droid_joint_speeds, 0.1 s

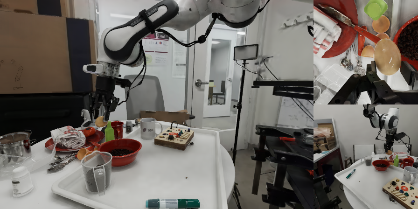R joints -21 62 31 -71 -23 133 -84, 776 34 162, 11 16 -98, -99 -2 -11, 42. Camera 335 482 322, 40 -90 -18, -92 -40 1

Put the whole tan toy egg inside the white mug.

[-0.18, -0.16, -0.06, -0.21, 0.05, 0.02, 0.04, 0.98]
